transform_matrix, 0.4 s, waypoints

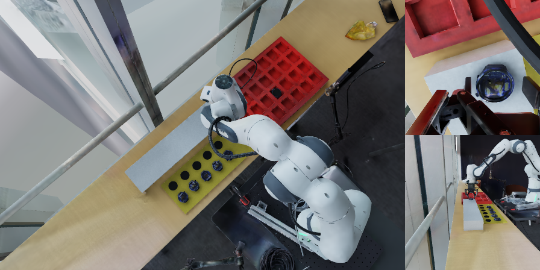R 655 -42 87, -1 -1 -100, -96 29 1, 66. Camera 341 362 1466, 20 -19 -96, -67 -74 1
matrix: -0.293 -0.956 -0.014 0.655 -0.956 0.294 -0.007 -0.042 0.011 0.012 -1.000 0.087; gripper: 0.066

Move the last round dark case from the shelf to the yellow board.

matrix: -0.297 -0.955 -0.004 0.659 -0.955 0.297 -0.003 -0.041 0.004 0.002 -1.000 0.084; gripper: 0.013
